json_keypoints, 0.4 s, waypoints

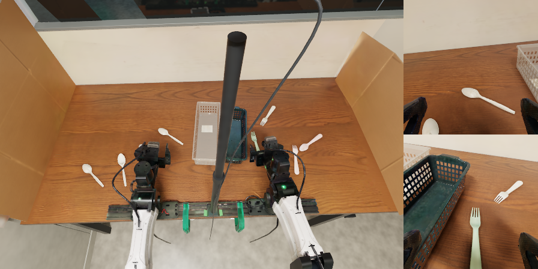R 244 -227 131, 93 10 -36, 13 -99 6, 92. L 238 237 172, 99 -6 -15, -7 -99 -9, 92. Camera -199 46 985, 51 -1 -86, -3 -100 -1
{"right": {"points": [132.6, -238.1, 174.7, 236.8, -171.2, 127.8, 250.9, -282.1, 134.9]}, "left": {"points": [120.0, 244.2, 189.7, 234.4, 181.4, 167.1, 242.6, 292.6, 177.3]}}

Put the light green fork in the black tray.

{"right": {"points": [197.5, -240.8, 210.3, 261.6, -178.2, 112.7, 277.7, -289.0, 116.6]}}
